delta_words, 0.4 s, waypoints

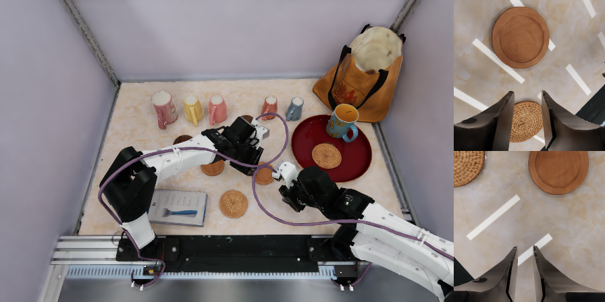R 162 782 261, -52 73 45, 63 -2 77, 19. L 54 768 351, 54 83 15, 69 -33 -65, 33. Camera 855, -3 87 49, 100 4 0

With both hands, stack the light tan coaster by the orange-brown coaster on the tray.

R left 54 down 6 near 30 tipnear 1 cw 7 tipleft 1 close 1 L left 60 down 18 near 31 tipnear 3 cw 7 tipleft 7 open 1
